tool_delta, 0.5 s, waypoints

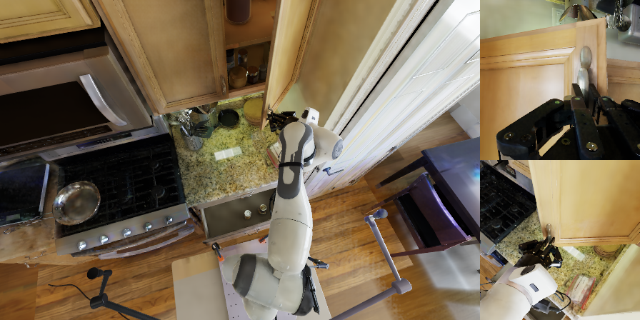R 135 796 595, -52 46 72, -82 0 -58, 13. Camera 1400, 0 90 44, 100 0 0

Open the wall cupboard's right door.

R531444436492501495487
